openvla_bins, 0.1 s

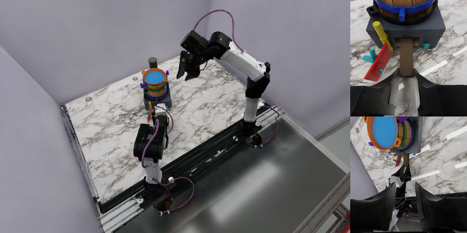R 37 -199 857, -44 8 90, 90 8 43, 42. L -92 -1 1054, -14 -67 73, 99 -12 8, 28. Camera 940, 0 -53 -85

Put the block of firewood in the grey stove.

128 128 128 128 128 128 130 128 127 128 128 128 128 48
